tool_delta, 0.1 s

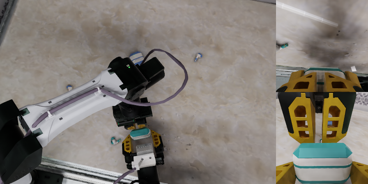R 5 712 44, -16 19 97, 98 -10 19, 59. L -8 697 73, 15 90 -40, 98 -7 19, 5. Camera 779, -1 97 24, 100 1 0

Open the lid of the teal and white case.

R500500500500500500490 L486504490498496502499
